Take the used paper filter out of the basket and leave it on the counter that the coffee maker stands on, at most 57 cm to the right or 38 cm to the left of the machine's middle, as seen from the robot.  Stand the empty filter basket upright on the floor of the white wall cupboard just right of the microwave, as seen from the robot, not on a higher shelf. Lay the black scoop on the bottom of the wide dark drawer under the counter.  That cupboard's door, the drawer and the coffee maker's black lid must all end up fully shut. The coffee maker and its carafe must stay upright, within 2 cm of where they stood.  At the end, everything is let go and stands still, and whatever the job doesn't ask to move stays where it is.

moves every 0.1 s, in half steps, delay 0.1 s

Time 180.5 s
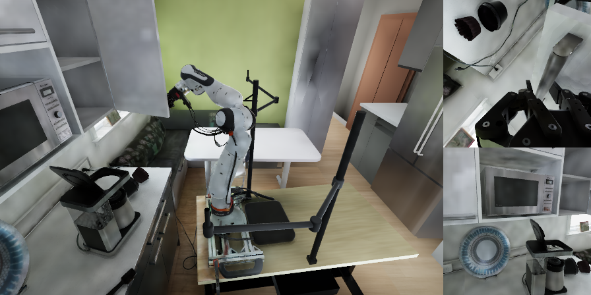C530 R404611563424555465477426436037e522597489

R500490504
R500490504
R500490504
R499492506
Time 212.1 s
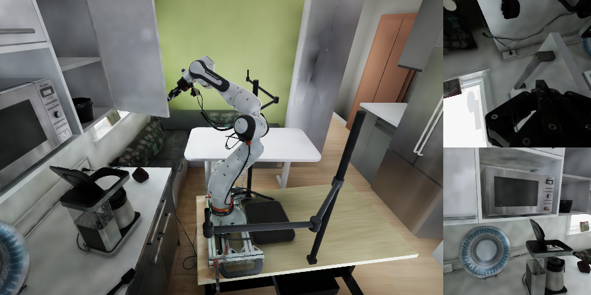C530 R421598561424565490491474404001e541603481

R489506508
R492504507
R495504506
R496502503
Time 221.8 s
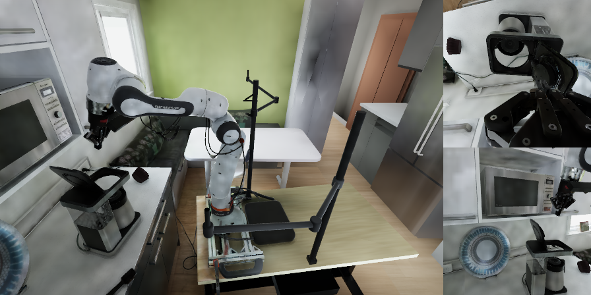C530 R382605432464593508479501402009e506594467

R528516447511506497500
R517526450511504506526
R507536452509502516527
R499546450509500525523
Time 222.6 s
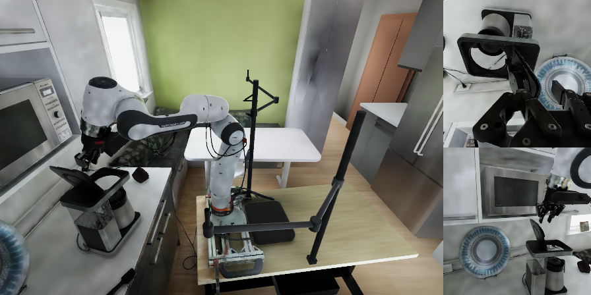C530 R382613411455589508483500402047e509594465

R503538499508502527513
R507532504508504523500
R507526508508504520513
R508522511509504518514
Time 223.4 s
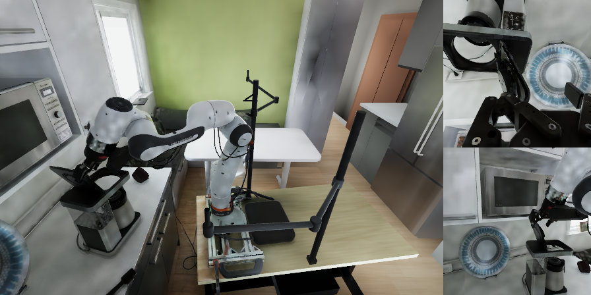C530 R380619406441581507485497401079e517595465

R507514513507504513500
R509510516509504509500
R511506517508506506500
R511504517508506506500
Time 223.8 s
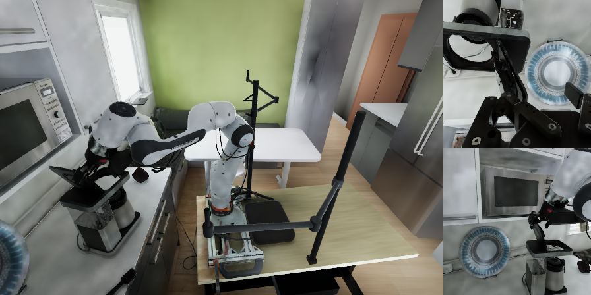C530 R379621405439579506486497401079e518596465

R509504516508504506500
R509506516508504506500
R509504514506504505500
R508504511504504505500
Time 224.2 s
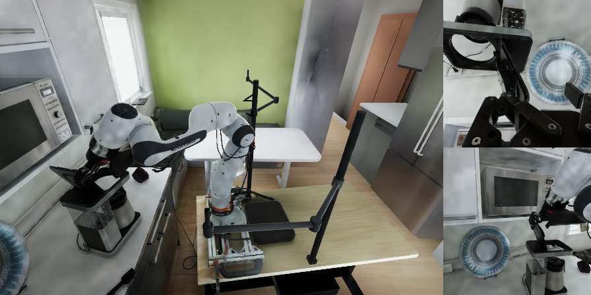C530 R380621406438578508485499401079e519596465

R503500508
R499500506
R495498504
R495500502
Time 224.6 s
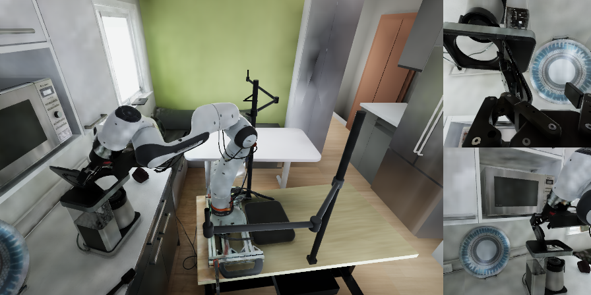C530 R381621407436576511483500401079e522596464

R496500498
R497500496
R498500495
R497500496
R497500496
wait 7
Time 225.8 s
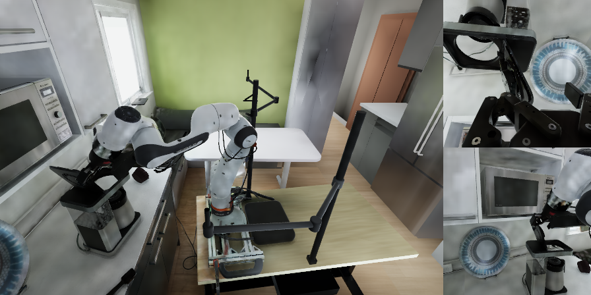C530 R381622407436576511483500401079e521596464

hold
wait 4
R480508508
R459514514
R434520531
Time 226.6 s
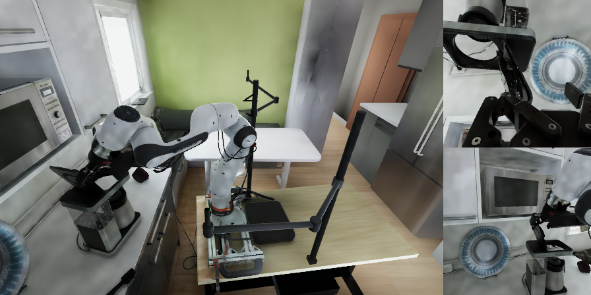C530 R380622407436576511483500401079e520596464

R419524546497502501500
R431518541
R461508556495506502500
R493494569492510503500
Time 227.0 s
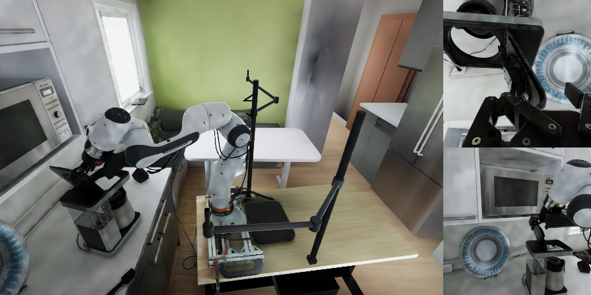C530 R370625413437577511481498402079e515595464

R512488572491510504500
R529490583486514504500
R539498589483516502500
R545502587483516502500
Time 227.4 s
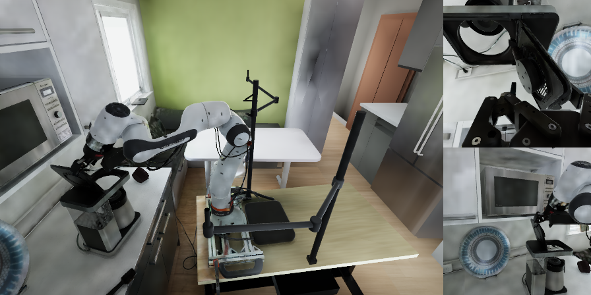C530 R368623423437577511474493404079e516595465

R544516589479522505500
R543528590475526505500
R536532573477524506500
R533542574472530506500
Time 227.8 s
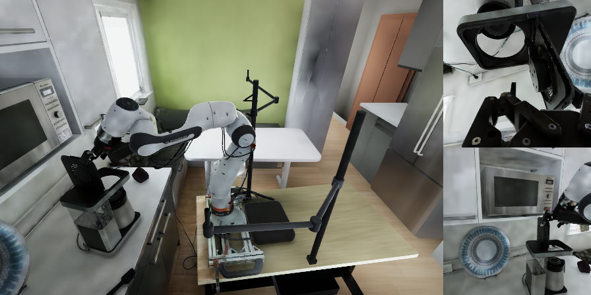C530 R371624435437577511464485408079e523597466

R532552573469534507500
R527544557475526505500
R526556554474528507500
R523566551469532507500
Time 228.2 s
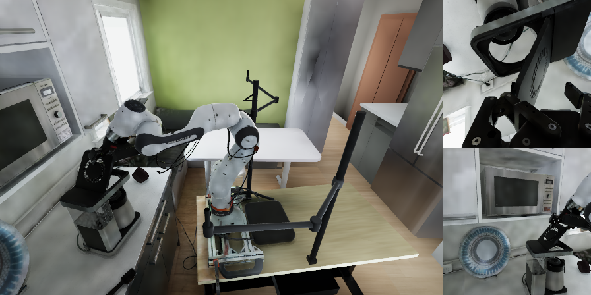C530 R373629445438577512452474416079e528598466

R522558541474528507500
R520570540474528507500
R517576536471530507500
R515572531473528508500
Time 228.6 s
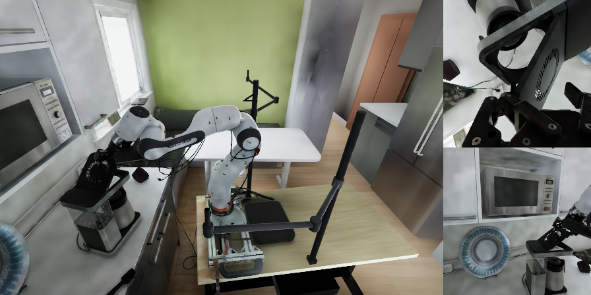C530 R373638451438577512442465427079e531599465

R527570526474526507500
R537566520476524508500
R537548511481518506500
R547530500488512505500
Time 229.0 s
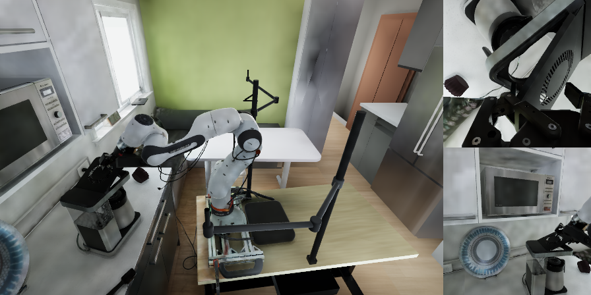C530 R374648455438577511435456438079e533600464

R553514494491508504500
R555506490493506505500
R553502489495504504500
R550500490
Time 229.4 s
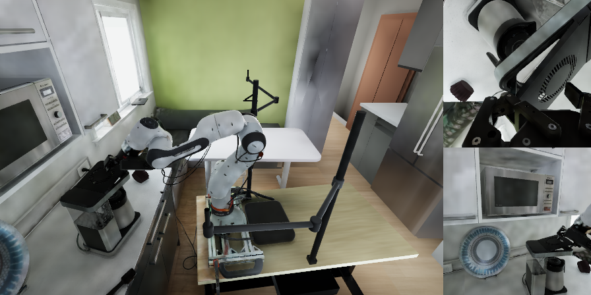C530 R379650455437577511433454441079e537602463

R546502490497500501500
R543502491
R543504491
R544506494497500496500
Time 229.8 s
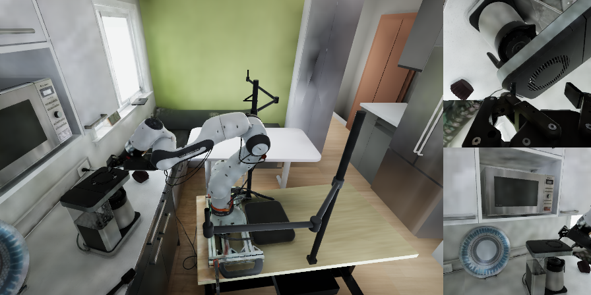C530 R382649453435575512435453440079e541604463

R542508493
R538508497
R532510499
R527512501
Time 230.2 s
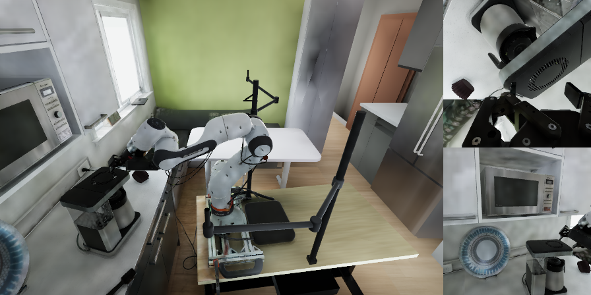C530 R384648452435575512435454439079e544605464

R525514500496500495500
R525514500496500495500
R521510500
R515506501
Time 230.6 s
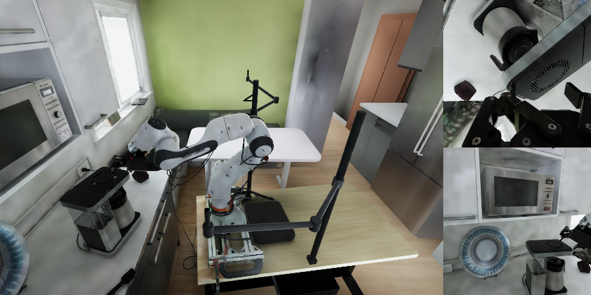C530 R386649452436576511434454440079e545606464

R510502503
R503500504
hold
R497500501
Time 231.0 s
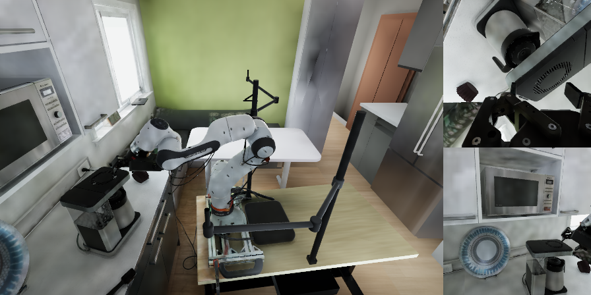C530 R388649452436576511434454441079e547607464

R496500500
R496500498
R496500498
R496500498
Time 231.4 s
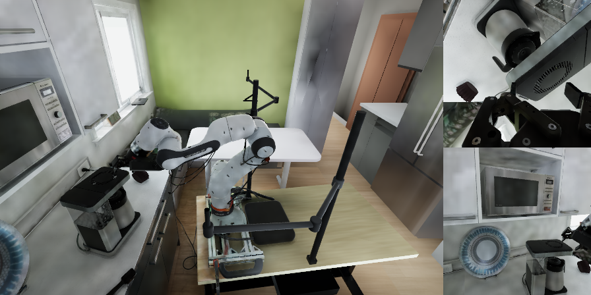C530 R388649453437577510435454440079e547607464

R496500498
R496500498
R496500498
R496500498
R496498498
R496498498
R496496498
R496496498
R498496499
hold
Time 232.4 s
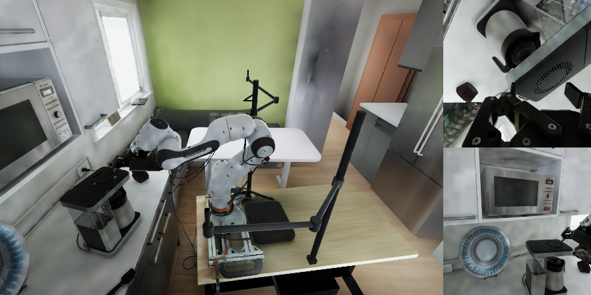C530 R388649452437577510434454440079e546607464

hold
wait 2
R524504501504498493500
R547508500506496485500
R577510500509492478500
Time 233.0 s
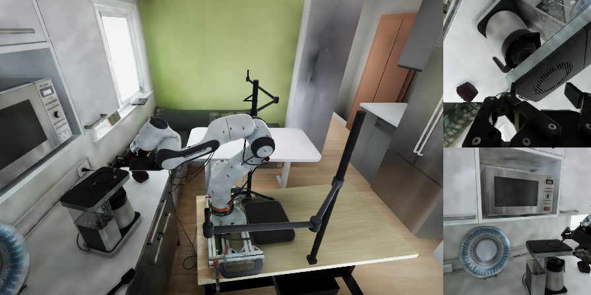C530 R389650452438578511434456440079e547607465

R596508498511488474500
R598506499511488474500
R589510495510480472500
R577518491511472470500
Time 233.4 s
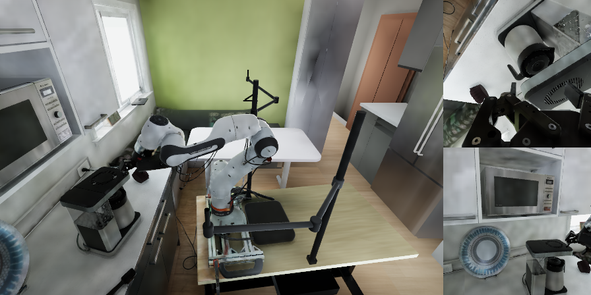C530 R400652451449585512432468434079e550609468

R556524484510464469494
R536528478509460471494
R522530475507458470492
R512532473508456468500
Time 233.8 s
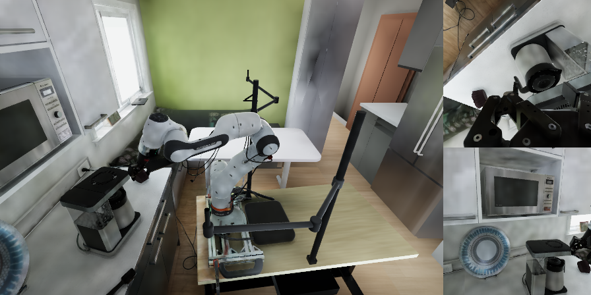C530 R409655449460591508442482421072e551609473

R509532471506456467493
R507532470506456467500
R508532468508456468493
R510530469508456468500
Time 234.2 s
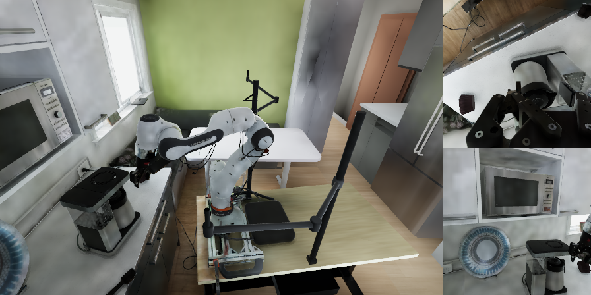C530 R411660444474596504460493409064e544605477

R510530469508458468494
R509528471508458468500
R509528471508458468493
R509528471508456468500
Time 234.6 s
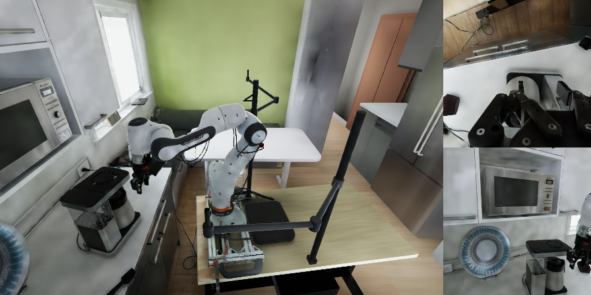C530 R414665439488599504481501402057e535600478

R507528470508456468494
R507526470508456468500
R506526471508458468493
R506526471508458468500
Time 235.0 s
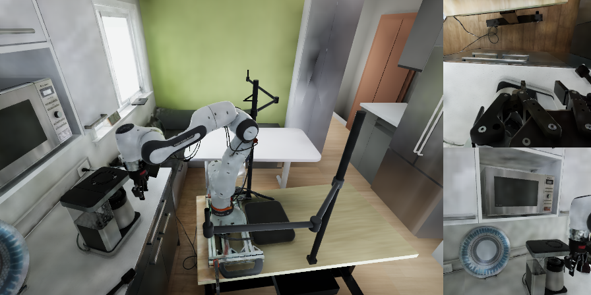C530 R416670435503600507505506400050e524597478

R507528474508458468494
R507528474509456471500
R505534478510456472493
R504538480513456475500
